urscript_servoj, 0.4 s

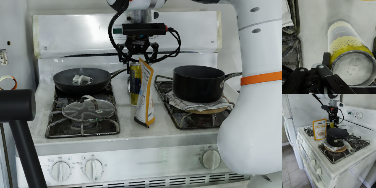R joints 9 23 3 -88 -2 112 15, 665 138 119, 0 0 -100, 6 100 0, 57. Camera -509 361 494, 92 -18 -36, -20 -98 0
servoj([0.1622, 0.4016, 0.0528, -1.5356, -0.0331, 1.9506, 0.2689])
rq_move(83)

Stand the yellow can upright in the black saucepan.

servoj([0.1651, 0.3793, 0.0516, -1.4899, -0.0389, 1.8786, 0.2708])
rq_move(205)
